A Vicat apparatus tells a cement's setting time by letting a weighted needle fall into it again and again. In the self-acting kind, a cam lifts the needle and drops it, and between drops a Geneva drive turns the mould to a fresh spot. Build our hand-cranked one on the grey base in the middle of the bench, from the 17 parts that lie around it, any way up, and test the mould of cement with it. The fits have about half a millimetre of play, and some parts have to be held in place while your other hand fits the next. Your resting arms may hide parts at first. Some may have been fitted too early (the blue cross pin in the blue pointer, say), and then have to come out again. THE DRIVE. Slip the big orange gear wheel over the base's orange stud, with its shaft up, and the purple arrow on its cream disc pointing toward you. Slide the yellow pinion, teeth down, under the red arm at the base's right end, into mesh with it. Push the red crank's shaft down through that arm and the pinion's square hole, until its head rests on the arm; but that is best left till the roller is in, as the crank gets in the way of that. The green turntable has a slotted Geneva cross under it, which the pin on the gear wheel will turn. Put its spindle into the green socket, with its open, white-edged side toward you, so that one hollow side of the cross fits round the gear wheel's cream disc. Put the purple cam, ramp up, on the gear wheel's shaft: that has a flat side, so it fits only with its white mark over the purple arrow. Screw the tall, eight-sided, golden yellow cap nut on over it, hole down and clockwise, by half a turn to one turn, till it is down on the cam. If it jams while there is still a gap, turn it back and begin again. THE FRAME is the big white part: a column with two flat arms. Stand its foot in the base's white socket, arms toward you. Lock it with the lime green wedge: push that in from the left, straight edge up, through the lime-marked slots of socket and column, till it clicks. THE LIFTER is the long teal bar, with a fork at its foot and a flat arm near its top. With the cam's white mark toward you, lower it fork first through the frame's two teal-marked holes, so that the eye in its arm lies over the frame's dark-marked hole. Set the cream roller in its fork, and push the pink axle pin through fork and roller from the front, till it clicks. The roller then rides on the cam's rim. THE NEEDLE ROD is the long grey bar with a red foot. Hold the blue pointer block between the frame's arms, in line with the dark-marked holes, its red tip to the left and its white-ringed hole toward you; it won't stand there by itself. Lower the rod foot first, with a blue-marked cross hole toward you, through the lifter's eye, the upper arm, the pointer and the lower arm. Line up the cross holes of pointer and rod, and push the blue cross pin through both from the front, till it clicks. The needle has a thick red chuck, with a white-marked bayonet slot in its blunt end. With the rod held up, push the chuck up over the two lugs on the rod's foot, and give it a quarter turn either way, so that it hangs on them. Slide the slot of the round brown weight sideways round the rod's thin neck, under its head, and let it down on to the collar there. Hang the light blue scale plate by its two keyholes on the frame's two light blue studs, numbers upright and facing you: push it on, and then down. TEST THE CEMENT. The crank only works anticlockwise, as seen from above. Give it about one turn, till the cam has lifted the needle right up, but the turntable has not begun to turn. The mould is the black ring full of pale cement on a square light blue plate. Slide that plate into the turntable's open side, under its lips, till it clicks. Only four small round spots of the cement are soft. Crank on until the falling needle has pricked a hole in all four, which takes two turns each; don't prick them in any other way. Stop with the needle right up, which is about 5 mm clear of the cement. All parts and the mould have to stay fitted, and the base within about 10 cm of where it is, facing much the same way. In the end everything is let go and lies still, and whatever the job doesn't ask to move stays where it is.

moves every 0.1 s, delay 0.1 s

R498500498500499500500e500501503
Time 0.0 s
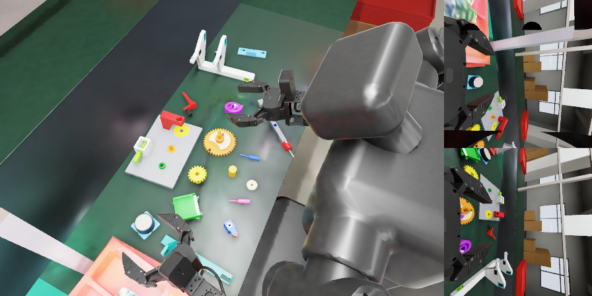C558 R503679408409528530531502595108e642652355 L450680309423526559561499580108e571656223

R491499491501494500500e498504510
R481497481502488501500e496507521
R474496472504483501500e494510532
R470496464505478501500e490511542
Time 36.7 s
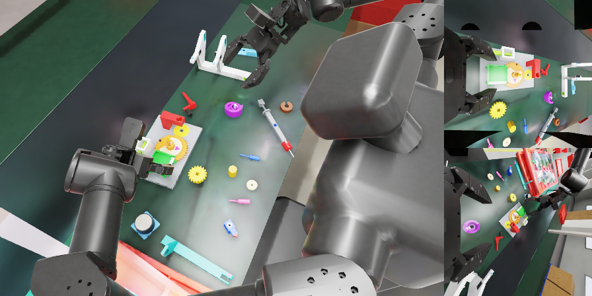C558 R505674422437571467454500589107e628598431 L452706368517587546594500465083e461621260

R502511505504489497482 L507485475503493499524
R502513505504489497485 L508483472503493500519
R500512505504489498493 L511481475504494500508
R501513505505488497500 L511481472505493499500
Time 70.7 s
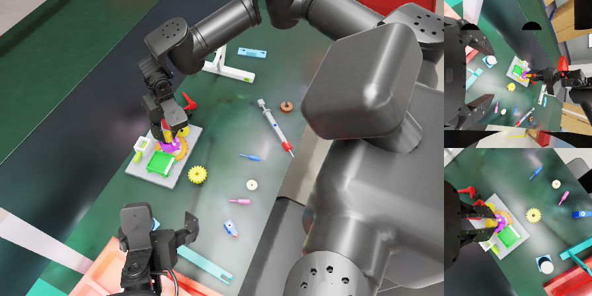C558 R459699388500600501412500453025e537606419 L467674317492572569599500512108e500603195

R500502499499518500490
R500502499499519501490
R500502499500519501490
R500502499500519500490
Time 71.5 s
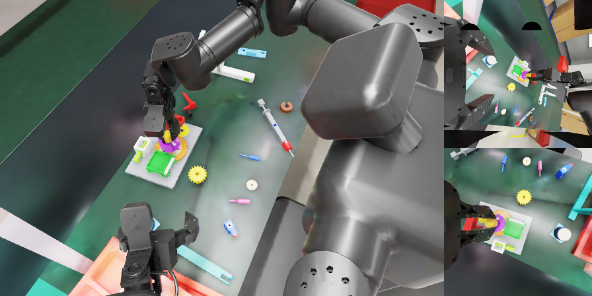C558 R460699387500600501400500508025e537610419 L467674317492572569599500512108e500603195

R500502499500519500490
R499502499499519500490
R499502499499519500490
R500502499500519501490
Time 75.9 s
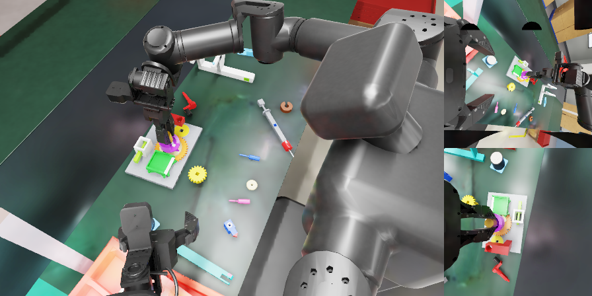C558 R459700387501600500530500595025e529619407 L467674317492572569599500512108e500603195

R500501499499518500490e510498514
R500501500500518500490
R500501500500519500490
R500502499500519500490
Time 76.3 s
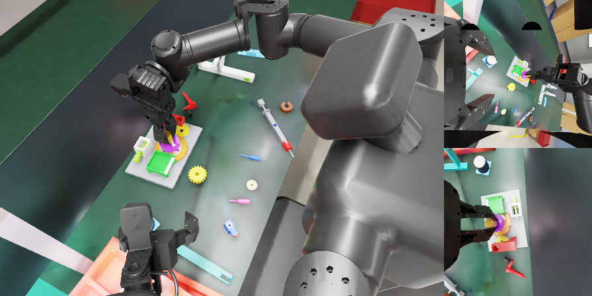C558 R459700387501600500555500584025e533620412 L467674317492572569599500512108e500603195

R500502499500518501490
R500502499499518501490e506498508
R500502499499511500490e502495505
hold
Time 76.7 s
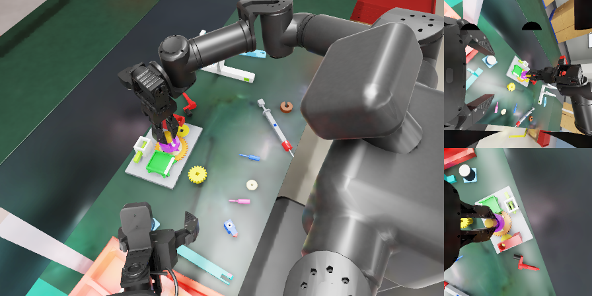C558 R458700387501600499572500570025e536622414 L467674317492572569599500512108e500603195

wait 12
R500501499
hold
hold
hold
hold
R500501500500500500516
R500501500500500500516
R500501500500500500514
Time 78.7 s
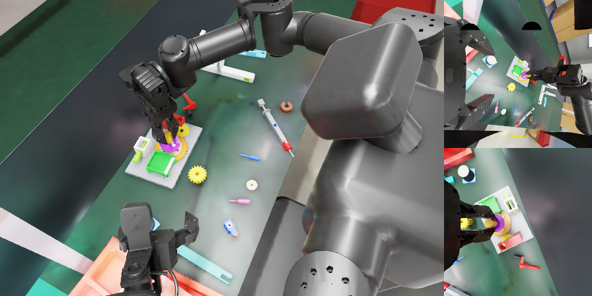C558 R459701387501600499572500569029e535621414 L467674317492572569599500512108e500603195

R500499500500500500507
hold
hold
hold
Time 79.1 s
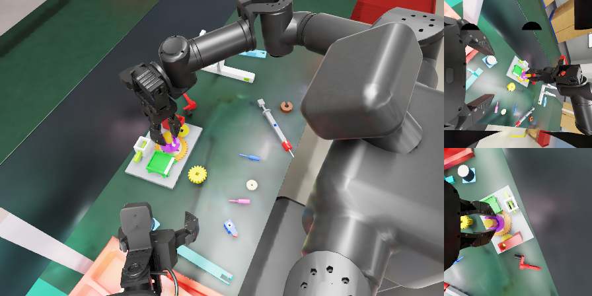C558 R459701387501600499572500569039e536621414 L467674317492572569599500512108e500603195

hold
R499494500
R499488500
R499477500
R499470501
R498479502e500486505
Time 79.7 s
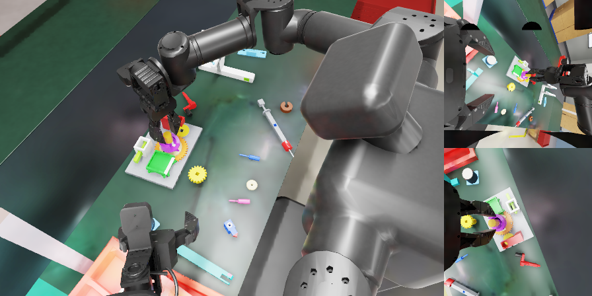C558 R459693386502600499572500569039e535619415 L467674317492572569599500512108e500603195

R498492502e500490503
R500500503
hold
hold
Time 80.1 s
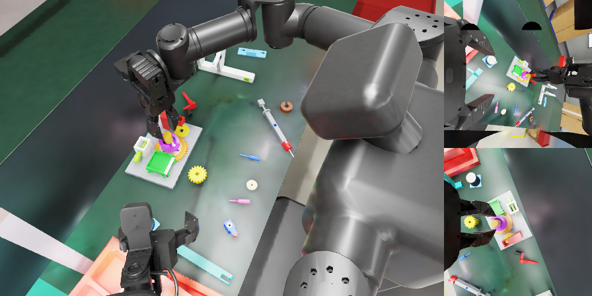C558 R459691387501600499572500569040e536616416 L467674317492572569599500512108e500604195

hold
R508497507501494504540 L504508512498508500475
R516494513502489508540 L508516524496515501475
R514495513502492506540 L505512519497510501479
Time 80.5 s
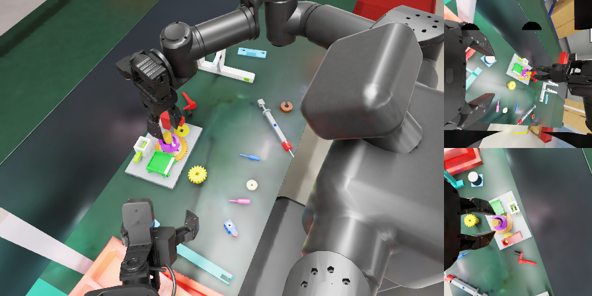C558 R461690389495600500567503575066e540615420 L469677321499574567600500501092e494606199

R514496511501491506540 L504512519496510501491
R516494512501487509529e529488523 L506517525495515502500
R513495512501491506519e522487518 L504510520497511501500
R514494513502491506508 L503512518497510501500
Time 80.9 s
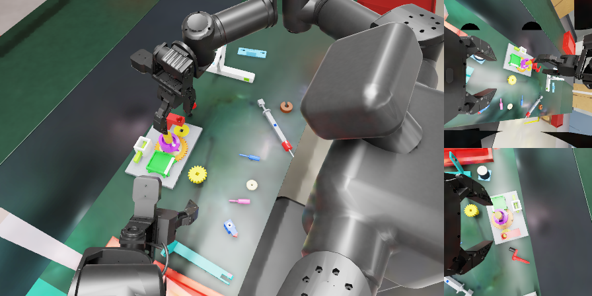C558 R467688393486599499556508583106e550613429 L472682330508577563599502485083e481611210

R517494513502488509500 L505517524495515501500
R514496513502492506500 L506512520496511500500
R514495511502491506500 L503512519497510501500
R516493511502487509500 L505517524496514502500
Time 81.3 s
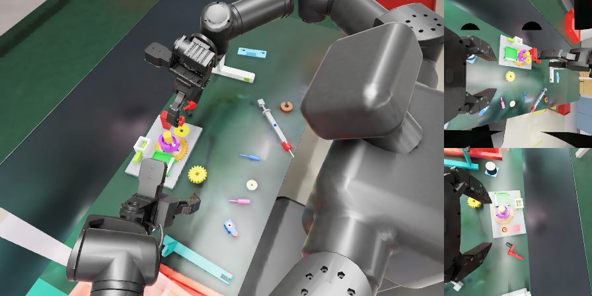C558 R472687397477597499543511589107e559610434 L473687337517580557595502469083e474615220

R513495512501492506500 L506513519497511501500
R514495511501492506500 L505512519496511501500e488513530
R517493512502487508500 L505517524495514502500e486515541
R514495512502492506500 L506512521497510500500
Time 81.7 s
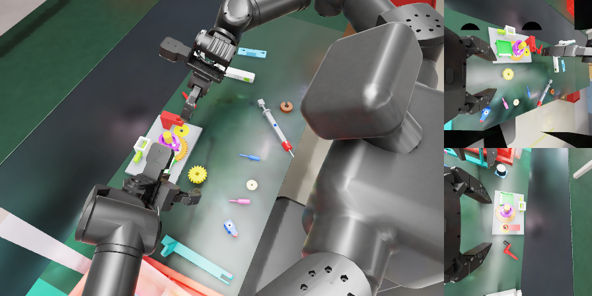C558 R478684402466594496525514596107e572608438 L477694348526584547586502449083e467619235

R513495511501492506500 L504514518496510500500
R517494512501487509500 L505518523496513502500
R514495513502492506500 L505513518497509501500
R515495512502492506500 L504516511498503500500
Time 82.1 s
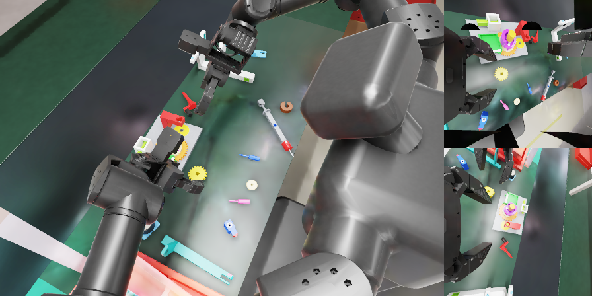C558 R484682406458590492511514598107e586606441 L480699355532587538577499437083e463623249

R518494512502487509500 L505522512499502501500
R523493519503486509500 L507517507
R523493517502486509500 L502506501
R523492517502486510500
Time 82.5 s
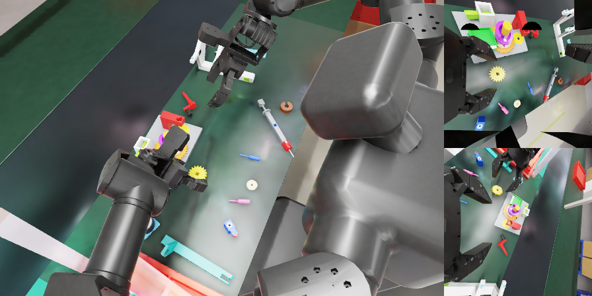C558 R491679411448584484488512599107e601603440 L481705358532587537576499435083e463625254

R524493518502487510500
R516497511502493505500
R514500509501494504500
R513497507501490506500
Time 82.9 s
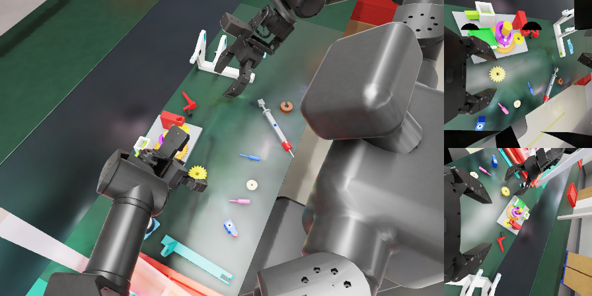C558 R497676415441578476471507596107e616600436 L481705358532587537576499435083e463625254

R517499512502492505500
R510500506501496503500
R508501505500497502500
R508499504501495503500
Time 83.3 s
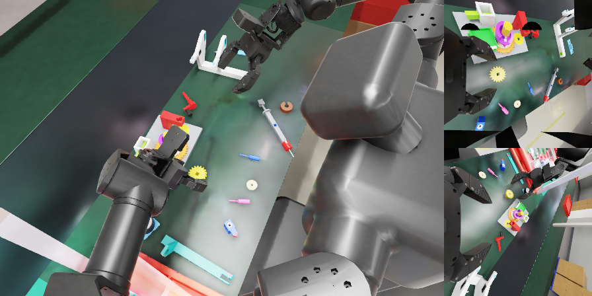C558 R501675418439575473464504593107e622599434 L481705358532587537576499435083e463625254

R509500507501496503500
R508500506500497502500
R507501506501497502500
R507500506501496502500
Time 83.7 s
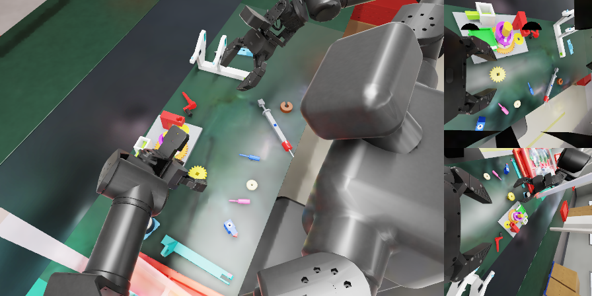C558 R503674420438572469458502591107e626598432 L481705358532587537576499435083e463625254

R507500505500497502500
R504501505
R503502502
R501502500
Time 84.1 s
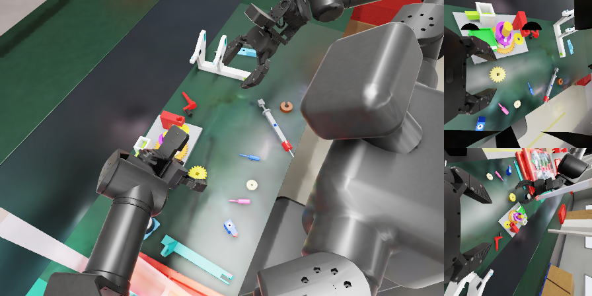C558 R505674422437570467455500589107e628597431 L481705358532587537576499435083e463625254

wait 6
L502507503
L504512505
L507513505
L506511503
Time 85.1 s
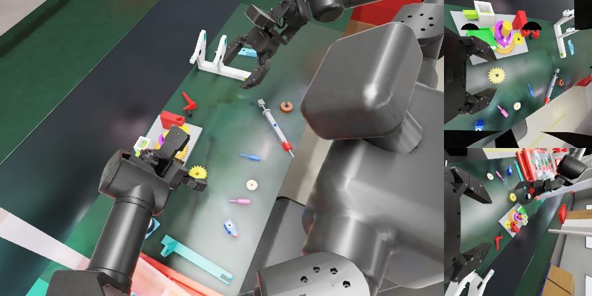C558 R505674422437570468455500589107e628597431 L481708360531587537576500436083e463626255

L505508502
L505508502
L505508503
L505508502
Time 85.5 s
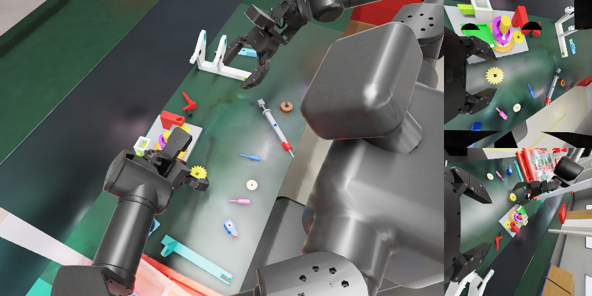C558 R505674422437570468455500589107e628597431 L482710361531587537577500436083e463628257

L505508502
L504506501
L504504500
L502502499
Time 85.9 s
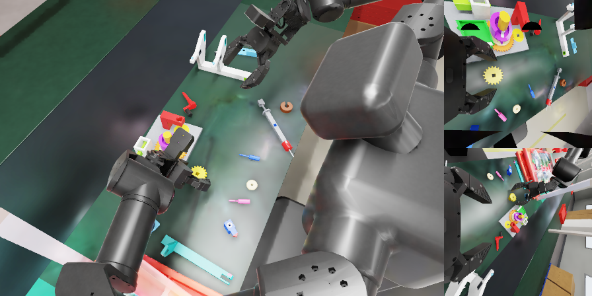C558 R505674422437570468455500589107e628597431 L483712362532587537577500436083e464629258

L503501499
L502501499
L502501499
L502501500
L502501500
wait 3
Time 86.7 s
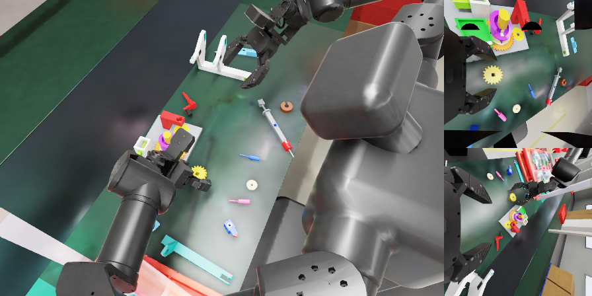C558 R505674422437570468455500589107e628597431 L484713362532587537576499435083e464629258

L500500500500499500460
L500500500500499500460
L500499500500500500460
L499499500500500500460
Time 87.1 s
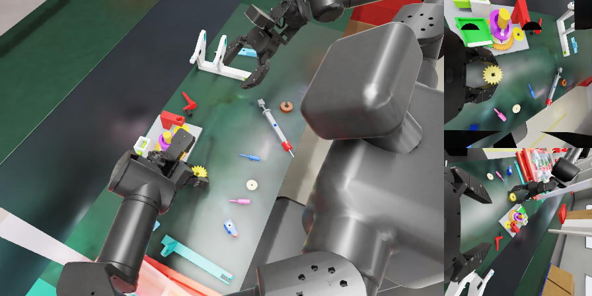C558 R505674422437570468455500589107e628597431 L484713362532587537577499436058e464629258

L499500500500500500460
L499500500501500500460
L499490500
L500480500
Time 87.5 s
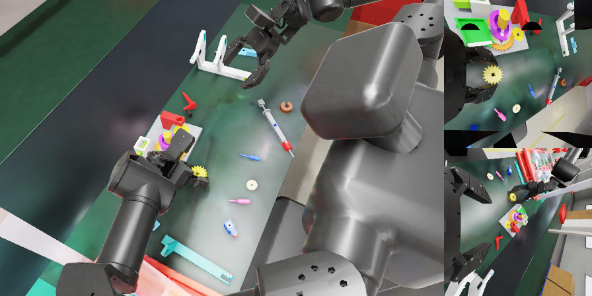C558 R505674422437570468455500589107e628597431 L484712362532587537577499436058e464629258

L500473502
L500473502
L500484501
L501494501
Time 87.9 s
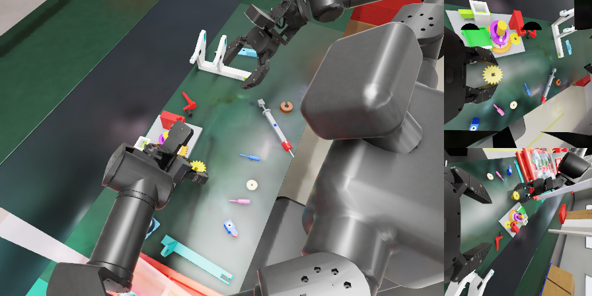C558 R505674422437570468455500589107e628597431 L483703362532587538577500436058e463625256

hold
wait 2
L501497498504504505490
L501493498509509509490
L502491497511511510490
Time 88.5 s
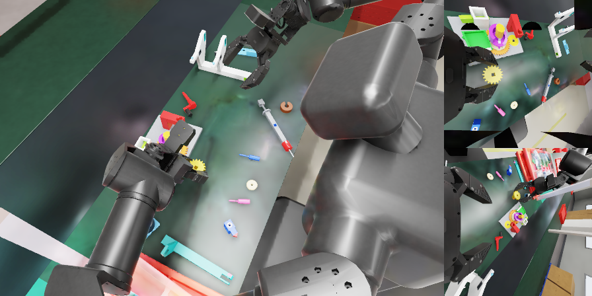C558 R505674422437570468455500589107e628597431 L483701362528587541572509431058e463624253

L502492497511511511490
L503492497511511511490
L504491497511511510490
L503492497511510510490
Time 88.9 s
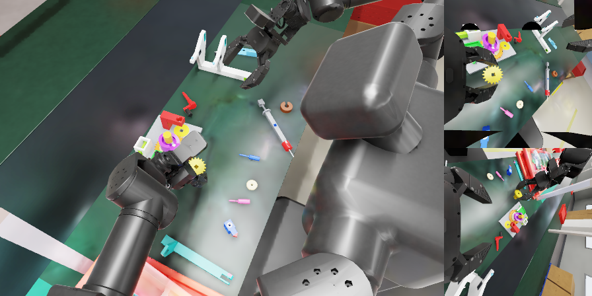C558 R505674422437570468455500589107e628597431 L484698361522584550559529425058e463622247

L502492497512510511490
L503492496511511511490
L503492496511511510490
L503491497511511510490e507502483
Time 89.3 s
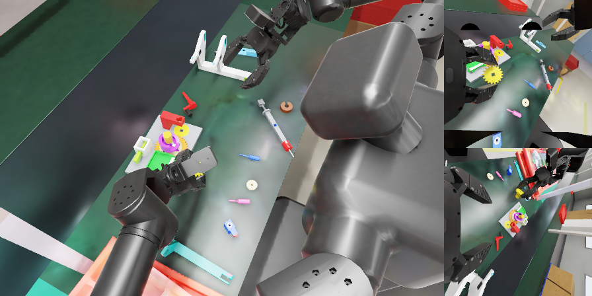C558 R505674422437570468455500589107e628597431 L484694360517577561541550424058e465621239

L502493496511510510490e507503484
L503492498511510510490
L502492497511510510490
L503492497511510510490
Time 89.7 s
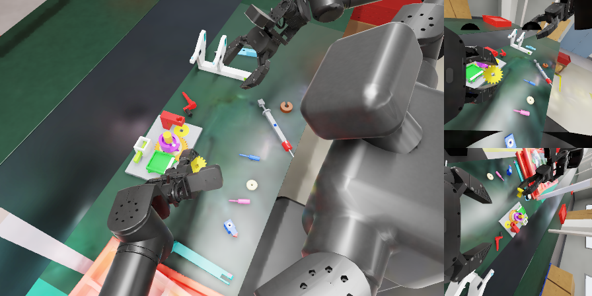C558 R505674422437570468455500589107e628597431 L485691359516569571520568429058e467621233

L502493496511510511490
L502492497511511511490
L501492497510511510490
L499492497511510510490
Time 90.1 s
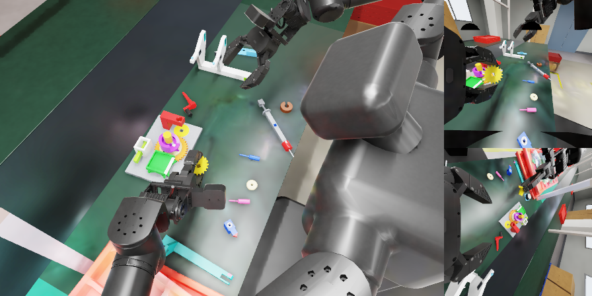C558 R505674422437570468455500589107e628597431 L486687358518558579495581442058e469620228

L499492496511509511490
L500493496510510511490
L502492497511511510490
L500492497511510510490e504503494
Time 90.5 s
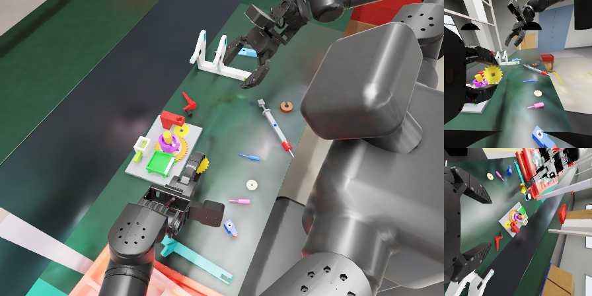C558 R505674422437570468455500589107e628597431 L486683357521548585476587456058e470619226

L499493496510509511490e504503494
L500492497511510510490
L501492497511510510490
L500492497511510511490
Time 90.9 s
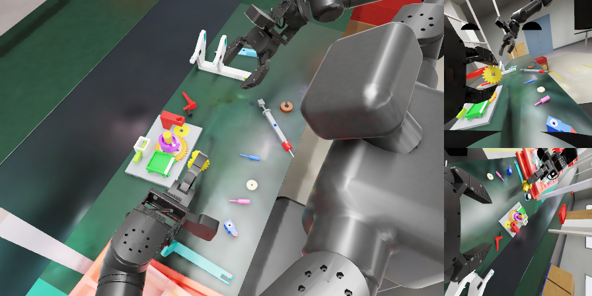C558 R505674422437570468455500589107e628597431 L487679355528537589454586479058e472619224

L501492497511510511490
L499496498506505506490
L498499499
hold
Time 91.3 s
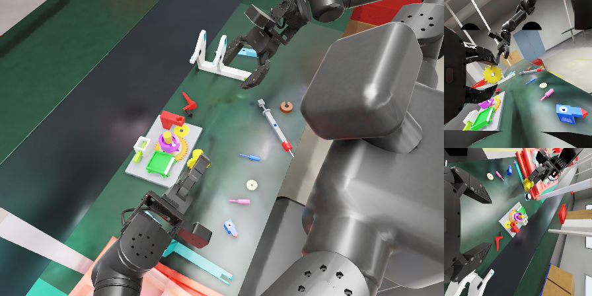C558 R505674422437570468455500589107e628597431 L487677355533531589445583491058e472619223

hold
hold
R498498492496506496460
R496497484492512492460
R493492478491512492460
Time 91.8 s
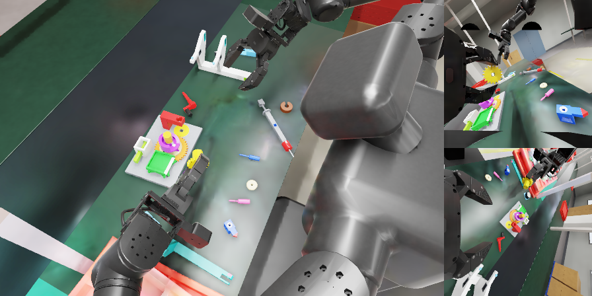C558 R505675420438572469461506592096e627597431 L487677355533531589445583491058e472619223

R492491479491512492460
R492492480491513492465
R492492480491513493475
R493493480491513493486
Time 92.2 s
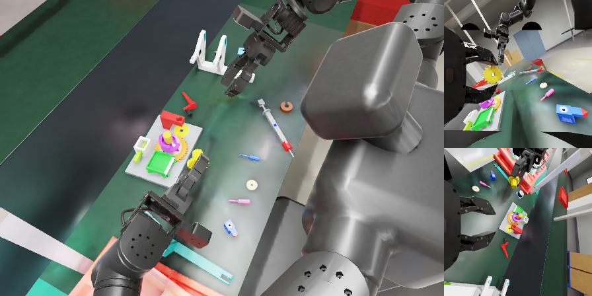C558 R503672410442576471485525596042e620599435 L487677355533531589445583491058e472619223

R493494480491513492495
R493494480491513492500
R492494481491513492500
R492494481491513492500
